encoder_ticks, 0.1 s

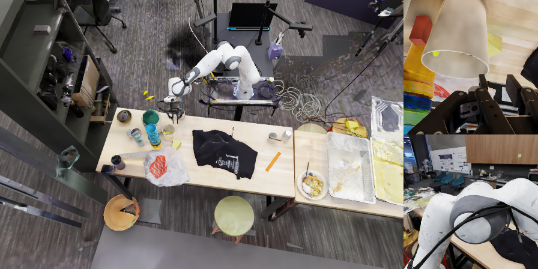R joints -66 24 -1 -108 67 131 -123, 382 -581 153, 72 1 -69, -10 99 -10, 30. Camera 1412 -373 1897, -47 0 -88, 0 100 0
1294,2324,2040,821,2805,3544,644,30

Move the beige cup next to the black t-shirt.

1289,2323,2044,816,2814,3554,632,29
